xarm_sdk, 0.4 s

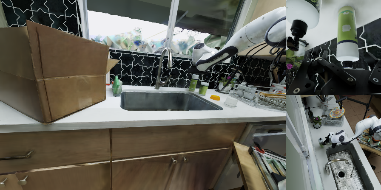R 631 505 418, 73 -4 -68, 3 100 -2, 88. Camera -515 418 510, 81 49 -33, 54 -83 10
arm.set_servo_cartesian([630.9, 504.8, 418.2, -178.4, 46.9, 179.2])
arm.set_gripper_position(849)

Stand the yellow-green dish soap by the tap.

arm.set_servo_cartesian([672.7, 514.4, 387.4, -179.9, 48.0, 179.3])
arm.set_gripper_position(846)
